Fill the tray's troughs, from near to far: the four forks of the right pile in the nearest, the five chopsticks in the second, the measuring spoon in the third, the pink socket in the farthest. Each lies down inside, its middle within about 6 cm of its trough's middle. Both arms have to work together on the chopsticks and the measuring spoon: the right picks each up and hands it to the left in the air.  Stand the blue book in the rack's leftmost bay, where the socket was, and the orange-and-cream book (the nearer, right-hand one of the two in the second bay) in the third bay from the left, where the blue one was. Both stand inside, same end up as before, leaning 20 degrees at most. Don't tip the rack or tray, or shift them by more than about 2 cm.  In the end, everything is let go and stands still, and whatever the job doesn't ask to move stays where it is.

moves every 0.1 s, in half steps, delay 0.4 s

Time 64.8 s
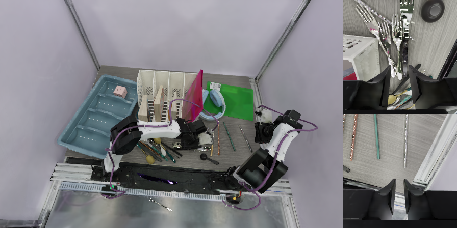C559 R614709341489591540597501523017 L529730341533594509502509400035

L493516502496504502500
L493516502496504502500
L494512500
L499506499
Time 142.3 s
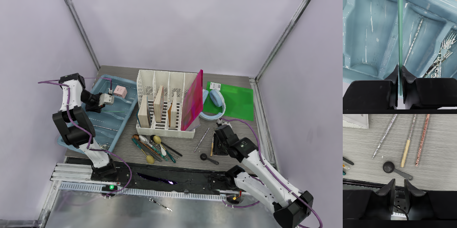C559 R564719331493588546599510496020 L408709379540591506510502401004

R534534584494502489500 L481582450461510489497
R520520587501496490500 L488576451466512490497
R510506586508492491500 L494560454471512493497
R507496583511492491500 L497550456474512495496
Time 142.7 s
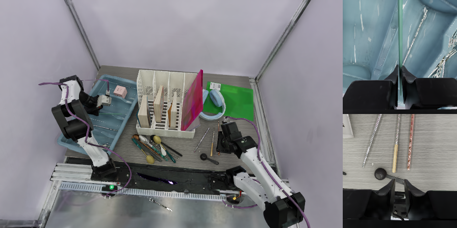C559 R570725336499591541599507487020 L403718379542591499513493401004

R508492570510494493500 L497544456476510497496
R509500555510496493500 L498544458477510498496
R510506542507496493500 L497540459479508499496
R508512532505498494500 L497538459477508501496
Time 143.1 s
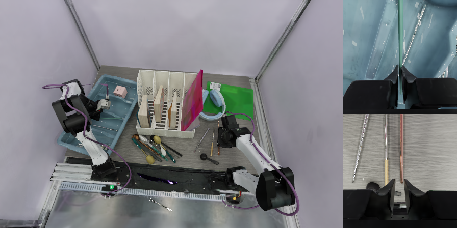C559 R572730344502593537599503487020 L402727378547588490509484402005

R509518525503498494500 L496536458477508501497
R512522519501500493500 L496536458479508502497
R512526514498498493500 L496534461479508502497
R512528511498498493500 L496534461479508502497
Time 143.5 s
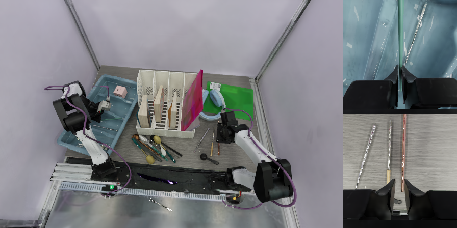C559 R572730349502592540599503488020 L402731377548587488508482402004

R512524508498500493500 L494530462480506504497
R512518508498500493500 L494526462480506504514
R512514505498500493500 L494520462482506505513
R510512504497500494500 L494518462480506504511
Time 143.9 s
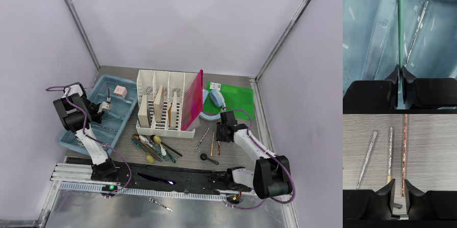C559 R572732351502591541599503489020 L402733377549586486507481402004

R511512502497500494500 L501512455477506501500
R510512501495500493500 L504512455479506499500
R510510501497500494500 L505508456480504498500
R507506501 L506502464483504498500
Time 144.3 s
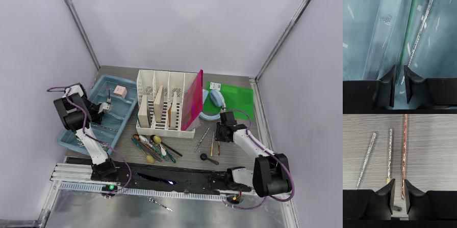C559 R572733352502591542599503489020 L401735378547587487507482402016

R504502501 L506496476489502498500
L504494487494502497500
L503494494
L503496500
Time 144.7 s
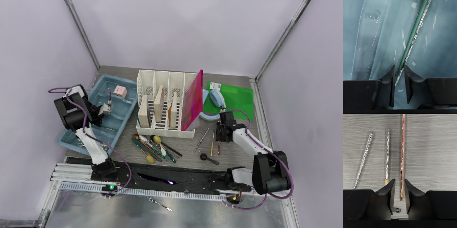C559 R573734352504591540599500488020 L401738374546587480505475403016

hold
L499498504
L499498504
L499498504
